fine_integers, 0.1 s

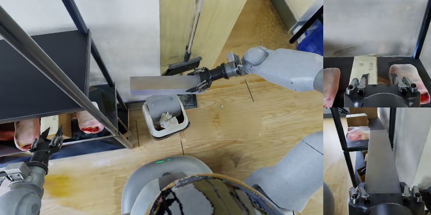R 485 -147 541, 10 83 -54, 99 -14 -2, 67. L 367 411 586, 86 -1 -50, -2 -100 0, 45. Camera 122 32 1252, 36 -7 -93, -19 -98 0
48535,-14685,54057,-17497,-15052,-9289,6734,36689,41083,58594,27161,-193,15604,4511

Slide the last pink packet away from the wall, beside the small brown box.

49179,-12871,54731,-17114,-14972,-9639,2692,35817,42323,58603,27258,-98,15614,4471
